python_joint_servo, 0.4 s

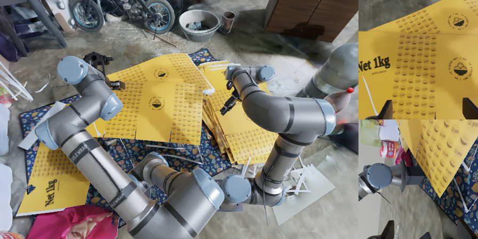R joints -94 -113 -94 -118 129 -70, 404 -235 322, -58 68 -45, 34 -29 -89, 80. L joints -44 -53 -110 -84 70 41, 377 303 571, 50 2 -87, 2 -100 -1, 88. Camera -151 12 1208, 50 -1 -86, -1 -100 0
right.servo_j([-1.645, -1.965, -1.648, -2.054, 2.257, -1.230])
right.gripper.move(0.080)
left.servo_j([-0.772, -0.927, -1.918, -1.474, 1.219, 0.707])
left.gripper.move(0.088)

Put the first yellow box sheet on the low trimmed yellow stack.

right.servo_j([-1.651, -2.269, -1.616, -2.176, 2.567, -1.630])
right.gripper.move(0.077)
